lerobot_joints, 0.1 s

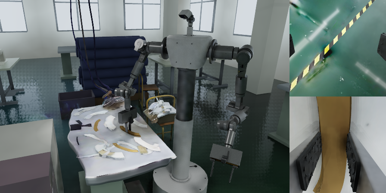R joints 113 -73 -107 -91 23 108 -61, 340 -340 25, 0 0 -100, 98 -20 0, 26. L joints -79 -88 105 -100 15 46 -21, 538 420 26, 71 -1 -70, 0 -100 1, 94. Torso joints 409. Base. Head -50 50. Camera 1618 550 877, -81 -47 -34, -50 87 0
{"right_j1.pos": 112.6, "right_j2.pos": -72.6, "right_j3.pos": -106.6, "right_j4.pos": -90.8, "right_j5.pos": 23.2, "right_j6.pos": 107.6, "right_j7.pos": -61.5, "right_grip.pos": 27, "left_j1.pos": -79.3, "left_j2.pos": -88.1, "left_j3.pos": 104.8, "left_j4.pos": -100.1, "left_j5.pos": 15.2, "left_j6.pos": 45.9, "left_j7.pos": -20.8, "left_grip.pos": 100, "t1.pos": 408.5, "forward.pos": 0.0, "left.pos": 0.0, "turn_left.pos": 0.0, "pan.pos": -49.9, "tilt.pos": 49.9}

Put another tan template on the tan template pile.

{"right_j1.pos": 112.6, "right_j2.pos": -72.6, "right_j3.pos": -106.6, "right_j4.pos": -90.8, "right_j5.pos": 23.2, "right_j6.pos": 107.6, "right_j7.pos": -61.5, "right_grip.pos": 49, "left_j1.pos": -79.3, "left_j2.pos": -88.1, "left_j3.pos": 104.8, "left_j4.pos": -100.1, "left_j5.pos": 15.2, "left_j6.pos": 45.9, "left_j7.pos": -20.8, "left_grip.pos": 100, "t1.pos": 408.5, "forward.pos": 0.0, "left.pos": 0.0, "turn_left.pos": 0.0, "pan.pos": -49.8, "tilt.pos": 50.0}
